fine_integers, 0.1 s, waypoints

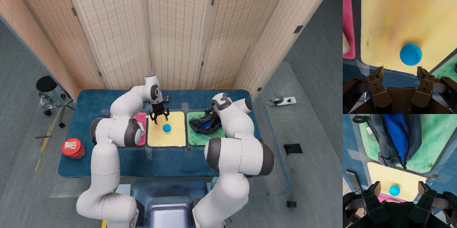R 510 -266 169, 15 53 -84, -96 -14 -26, 70. L 554 31 107, -49 -19 -85, 36 -93 0, 64. Camera -93 -24 1251, 53 -1 -85, -1 -100 1
50988,-26624,16851,-20163,16275,3008,7040,55429,3118,10720,28844,5325,-8149,6359

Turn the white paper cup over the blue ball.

51022,-26638,16925,-20153,16228,3135,7020,54480,9297,10284,28836,4624,-8871,5800
